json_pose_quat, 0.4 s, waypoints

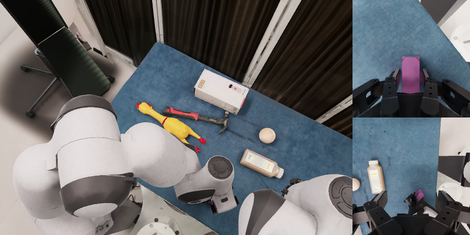R 329 -245 310, -2 -2 -100, -100 -4 2, 85. L 288 -104 30, -12 -16 -98, -80 60 0, 36. Camera 161 -19 1092, 28 18 -94, 55 -84 0
{"right": {"position": [0.329, -0.245, 0.310], "rotation": [0.012, 0.719, -0.694, -0.001], "gripper": 0.085}, "left": {"position": [0.288, -0.104, 0.030], "rotation": [0.088, 0.443, -0.891, 0.043], "gripper": 0.036}}

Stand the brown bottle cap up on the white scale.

{"left": {"position": [0.291, -0.091, 0.070], "rotation": [0.088, 0.443, -0.891, 0.044], "gripper": 0.058}}
